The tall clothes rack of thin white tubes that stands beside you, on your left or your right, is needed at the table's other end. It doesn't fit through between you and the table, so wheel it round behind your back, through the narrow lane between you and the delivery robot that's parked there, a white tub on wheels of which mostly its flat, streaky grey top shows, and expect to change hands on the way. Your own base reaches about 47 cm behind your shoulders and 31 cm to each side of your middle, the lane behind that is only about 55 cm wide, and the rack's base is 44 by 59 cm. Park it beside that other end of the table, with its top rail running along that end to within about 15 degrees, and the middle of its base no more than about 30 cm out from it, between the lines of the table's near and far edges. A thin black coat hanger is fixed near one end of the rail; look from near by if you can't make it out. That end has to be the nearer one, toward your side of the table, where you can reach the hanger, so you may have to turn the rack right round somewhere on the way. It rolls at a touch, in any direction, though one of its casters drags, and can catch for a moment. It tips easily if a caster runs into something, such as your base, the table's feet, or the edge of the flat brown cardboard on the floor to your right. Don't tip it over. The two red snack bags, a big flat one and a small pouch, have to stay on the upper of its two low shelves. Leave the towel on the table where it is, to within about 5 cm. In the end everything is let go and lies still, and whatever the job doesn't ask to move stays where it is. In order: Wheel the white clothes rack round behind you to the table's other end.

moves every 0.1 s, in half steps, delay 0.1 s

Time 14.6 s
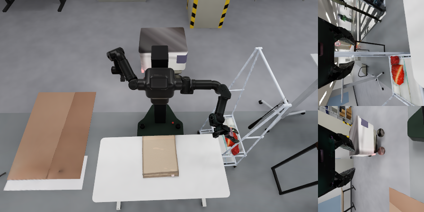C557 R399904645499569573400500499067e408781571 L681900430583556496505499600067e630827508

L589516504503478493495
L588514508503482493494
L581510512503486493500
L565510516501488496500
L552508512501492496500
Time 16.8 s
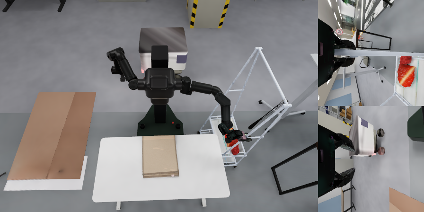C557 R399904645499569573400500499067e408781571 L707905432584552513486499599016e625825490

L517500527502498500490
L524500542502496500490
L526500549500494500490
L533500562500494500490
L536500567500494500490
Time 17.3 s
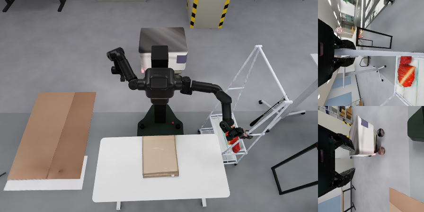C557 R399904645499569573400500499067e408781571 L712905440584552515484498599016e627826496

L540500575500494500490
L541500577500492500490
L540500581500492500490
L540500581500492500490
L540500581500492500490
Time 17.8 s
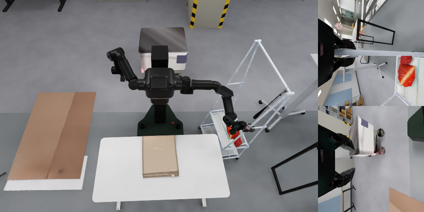C557 R399904645499569573400500499067e408781571 L722905459584552519479498598016e630829510

L537500580498492500490
L538500582498492500490
L538500584498490500490
L537500586500490500490
L535500586500492500490
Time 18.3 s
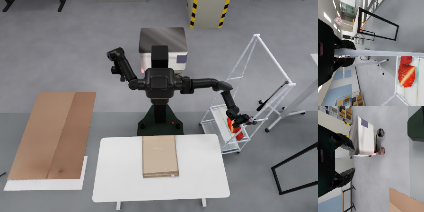C557 R399904645499569573400500499067e408781571 L731904478582552524474498596016e630836525

L533500589500492500490
L531500589500490500490
L529500590500490500490
L530500592502490500490
L528500592502490500490
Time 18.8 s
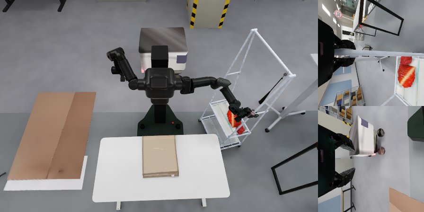C557 R399904645499569573400500499067e408781571 L739904498581551529467499595017e628838534

L524500593502490501490
L520500596500490502490
L518500596500490500490
L515500597502488500490
L512500596502488500490
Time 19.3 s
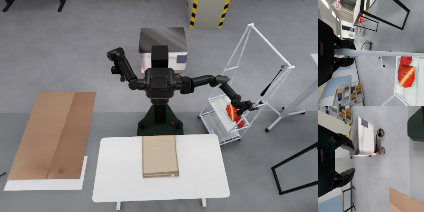C557 R399904645499569573400500499067e408781571 L744904519579551534461499592016e626838541

L508500597500488502490
L507500599500488502490
L502500598502486500490
L499500599502486500490
L494500598500486500490
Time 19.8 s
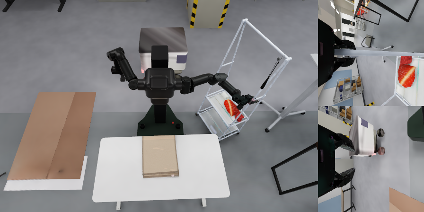C557 R399904645499569573400500499067e408781571 L746904541575551542452498588016e624838546

L492500598500486502490
L488500597500486502490
L485500596502486500490e484506528
L484500590502486500490
L482502582500486500490
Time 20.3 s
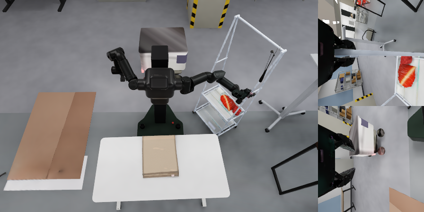C557 R399904645499569573400500499067e408781571 L744903563570551550443498582016e622838553

L483502566500490502490
L484502553500492502490
L488502536
L491502525500496500490
L495502514
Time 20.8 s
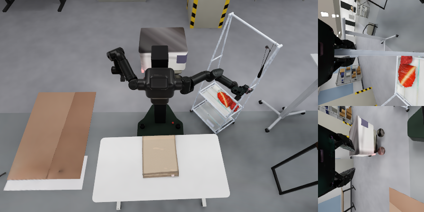C557 R399904645499569573400500499067e408781571 L741903576567551555438498578016e619838557

L497502507
L497502505
L497502505
L497502505
L497502505
L497502505
L497502505
L499502504
L499502504
L499502502
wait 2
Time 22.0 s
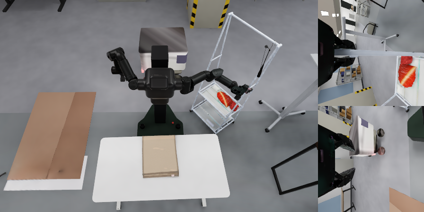C557 R399904645499569573400500499067e408781571 L741903577566550555437498578016e619838557

L500502500
L502502501499502502490
L499502515
L495500524500500500490
L487500540500494500490
L481500550500492500490
L474500566500488500490
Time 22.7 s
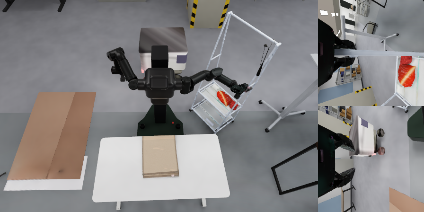C557 R399904645499569573400500499067e408781571 L740903582566551556436498577016e618838559

L470500575500484500490
L463500580500482500490
L459500581500482500490
L458500582500482500490
L457498580500482500490
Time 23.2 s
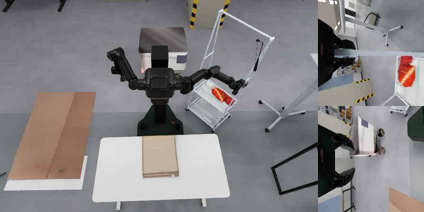C557 R399904645499569573400500499067e408781571 L732903600558551564427498568017e614838565

L457498578498484500490
L457498578498484499490
L456498576500484498490
L455498572500484500490
L453498573500484500490
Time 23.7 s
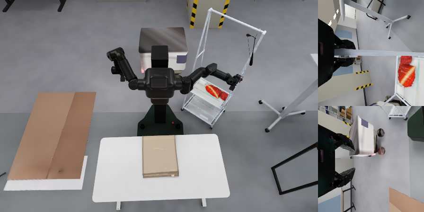C557 R399904645499569573400500499067e408781571 L721903619548551571418498557016e609838571

L449498573500484500490
L447498574500484498490
L445498572500484498490
L447498570500486500490e478488522
L446498566500488500490e478486522
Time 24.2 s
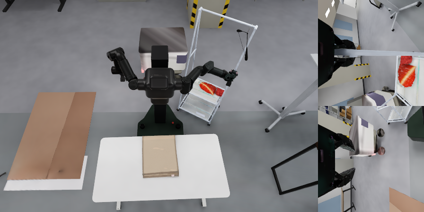C557 R399904645499569573400500499067e408781571 L708902638538550577411498545016e603837576

L443496565500488500490
L441496565500488500490
L439496564500488500490
L438496562500490498490
L500500500500500500490
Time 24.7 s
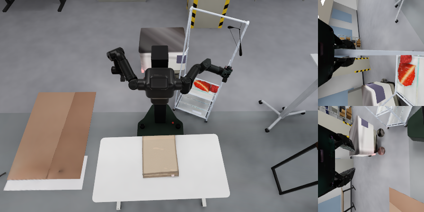C557 R399904645499569573400500499067e408781571 L694902652530551581407497536017e598835581

L500500500500500500490
L518500481
L519500483497506497490
L512500491
L509500494
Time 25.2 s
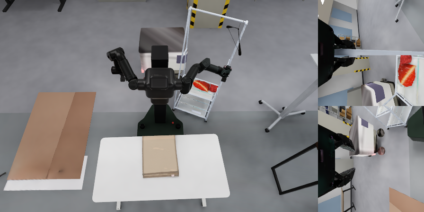C557 R399904645499569573400500499067e408781571 L692902654529551581407497535016e596835582

L508500492
L510500491
L512496489
L513494487499502496490
L520496479499504496490
L523496476
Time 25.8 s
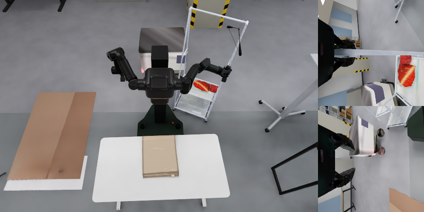C557 R399904645499569573400500499067e408781571 L694902652530551580407498536016e597835582

L532496470501506498490
L538496460501508498490
L546496450500510498490
L551496445500510498490
L558496439500512498490
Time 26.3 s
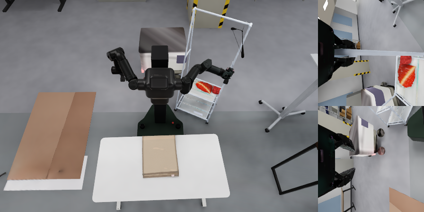C557 R399904645499569573400500499067e408781571 L701902644535551579409499541016e600835579

L560498439500512498490
L532496478501506498490
L502496516502498500490
L466494557502490500490
L446494574502486500490
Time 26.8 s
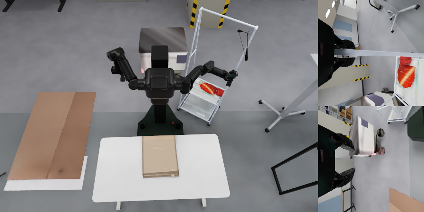C557 R399904645499569573400500499067e408781571 L709903636540551576412500547017e604836576

L435494581502486500490
L434494577502486500490
L438494568500488500490
L440494561500490500490
L436494560500490500490
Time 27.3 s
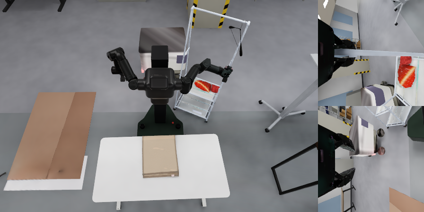C557 R399904645499569573400500499067e408781571 L695902652532551580408499538016e597835581

L434494559502488500490
L429494558502488500490
L427494558502488500490
L427494556502490500490e464478521
L426494552502490500490e465476518
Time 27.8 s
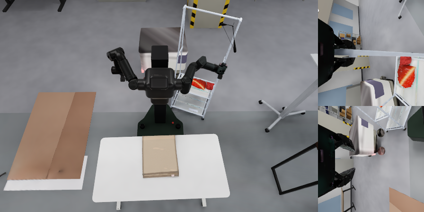C557 R399904645499569573400500499067e408781571 L680902665526551582405500531017e587834587

L426494550502490501490
L423494549500490502490
L421494547500490502490
L421494547502490500490
L420494545502490500490
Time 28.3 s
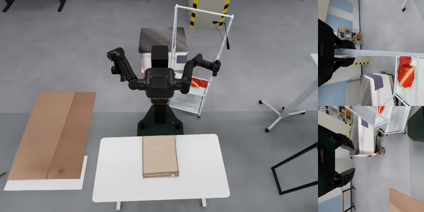C557 R399904645499569573400500499067e408781571 L662902675521551583403500524017e578829591

L421494541502490500490e467470510
L421494539502490501490e471464509
L418494538503492503490
L415494539502492501490
L413494539502490500490
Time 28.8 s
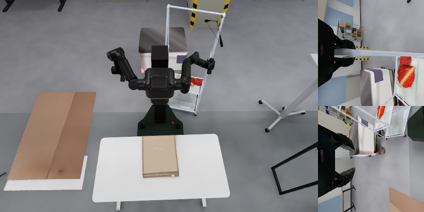C557 R399904645499569573400500499067e408781571 L645901684515551585402500518017e570824594

L419494533500492500490e478464503
L429494529500492502490e490458500
L443492521503496503490
L455494517
L464494515e501476498
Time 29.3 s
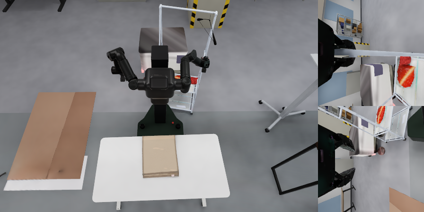C557 R399904645499569573400500499067e408781571 L628901690511551585401500513017e564819594

L474494512e514474497
L487494505
L495494503
L497494505
L497494505
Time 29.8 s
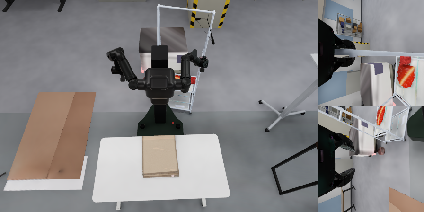C557 R399904645499569573400500499067e408781571 L624901691510551585401500512017e564815594

L497494505
L497494505
L497494505
L497494503
L497494503
L499494502
L499496504
L499496502
L499496502
L500496502
L500496502
L500496502
L500496502
L500496502
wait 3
L503498497
L503498495
L492498502
L482498510e518478496
L466496520500496500490e521474493
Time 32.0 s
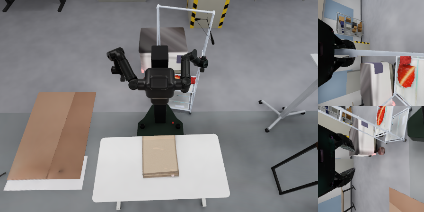C557 R399904645499569573400500499067e408781571 L623901691510551585401500511017e564815594

L454496523501494504490
L443498530502492501490
L431498537502490501490
L419498540500488500490e501488498
L418498538500490500490e507484496
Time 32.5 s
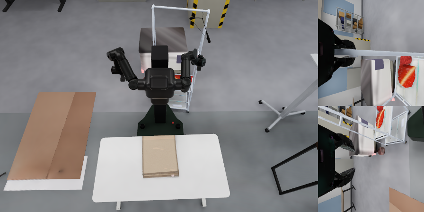C557 R399904645499569573400500499067e408781571 L610901698505551586400500505017e563812594

L419498533501492504490
L421500533500492502490
L415500530500492500490
L410500529500492500490e498492499
L413500522500492502490e508488498
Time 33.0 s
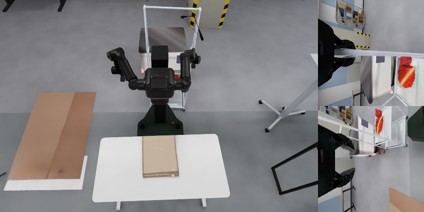C557 R399904645499569573400500499067e408781571 L590900706499551586400501498017e560810594

L416500518501494504490
L414502512
L408502509500496500490
L406502503499496502490e495488497
L409502497e501486498
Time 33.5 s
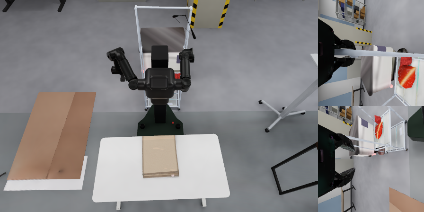C557 R399904645499569573400500499067e408781571 L570900710495550586400501494016e557808593

L410502492499498504490
L409502490
L407504489
L405504487
L405504487
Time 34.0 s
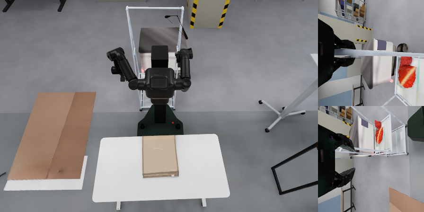C557 R399904645499569573400500499067e408781571 L549899708494550586400500493016e555805593

L405504487498496500490
L405504487
L405504489
L406504491
L406504491
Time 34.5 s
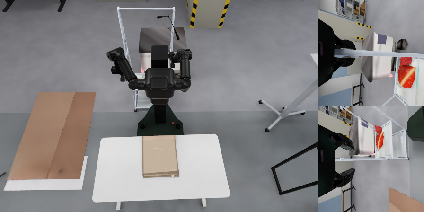C557 R399904645499569573400500499067e408781571 L527899706494551586400501492016e553806593

L406504493
L406504493
L412504494
L416504493
L431504494
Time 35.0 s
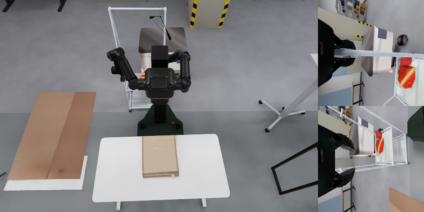C557 R399904645499569573400500499067e408781571 L507899705494550586400501492016e550812594

L443504495
L464504496
L479504497
L491504498e511520502
L498504499e513516501
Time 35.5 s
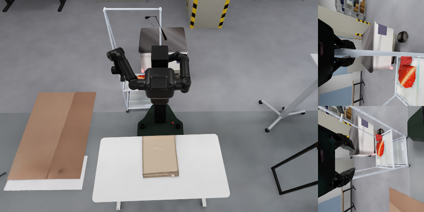C557 R399904645499569573400500499067e408781571 L497899705493550586400500491016e549818595

L500504498
L500504498
L500504498
L501504498
L501504498
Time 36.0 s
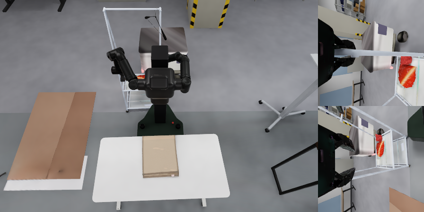C557 R399904645499569573400500499067e408781571 L496899705493551586400500491016e550819595

L501504498
L500504498
L500504498
L500504498
L500504498
L500504498
L500504498500500500533
L501504498500500500532
L501504498500500500528
L501504498500500500512
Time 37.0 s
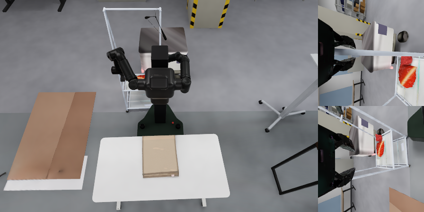C557 R399904645499569573400500499067e408781571 L496899705493550586400500491040e550820595

hold
hold
hold
hold
R505500503 L500498492500498500509
R509500504502502500500 L502498481498496500509
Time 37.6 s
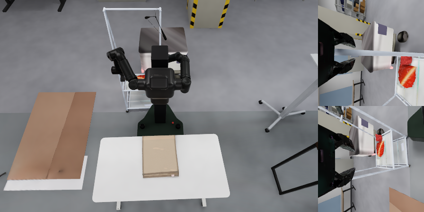C557 R399904645499569573400500499067e408781571 L496899704492550586400500491048e552819595

R525498509 L506490454498488500516
R535500510502504500500 L510484430498482499512e583468495
R553500516 L522484400493476497510e609458485
R562500518502506500500 L526482381490472502505
R582496524502508500500 L548480380490476500500
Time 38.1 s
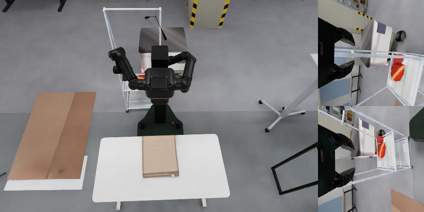C557 R406903648501567574400500501067e411781573 L500897687480553582403501476065e568812592

R591496528504508499500 L576484388489484498500
R609494534504510499500 L604490410489496498500
R617496536504510499500 L623496428489504498500
R631494541505512497500 L634500450489510496500
R633492543505514497500e532516521 L640502467491516496500
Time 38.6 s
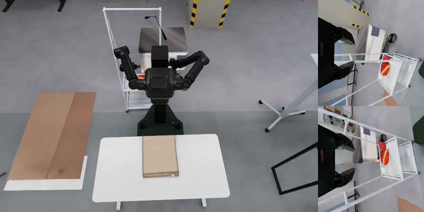C557 R431901656506564576400499508067e420782578 L524896664476561575405499470066e595801579

R636492544506514499500e529518520 L642502483491518496500
R636490546506512499500 L645506487491520498500
R640492543506512499500 L639502496493520497500
R638490544506512499500 L631506498493516497500
R629492542503512497500e523532521 L614502506495512497500
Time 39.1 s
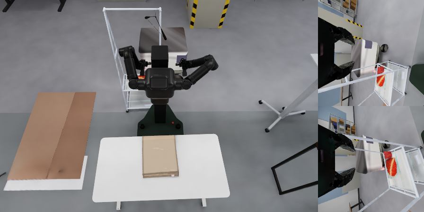C557 R463898668514560579402499518067e430786583 L559898659489568573401500485066e611799564

R622492539506512499500e511536520 L604502506495512497500
R601492536505508497500 L579500506496508499500
R593496528503508497500 L564500503498506500500
R571496522502506500500 L544500504
R558498519502506500500e496530511 L527500502500502500500e499492496
